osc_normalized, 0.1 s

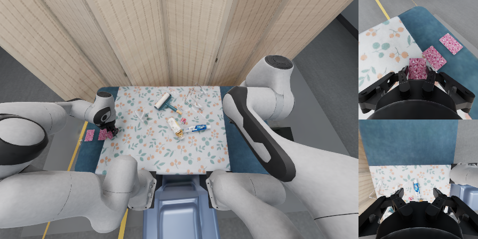R 335 -254 304, 1 1 -100, -100 4 -1, 85. L 318 498 42, -38 28 -88, 58 81 1, 52. Camera 69 6 868, 38 1 -92, 0 -100 -1

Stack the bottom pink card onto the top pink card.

[0.000, 0.000, 0.000, 0.000, 0.000, 0.000, -1.00, -0.003, 0.040, 0.007, 0.000, -0.001, 0.054, 0.40]
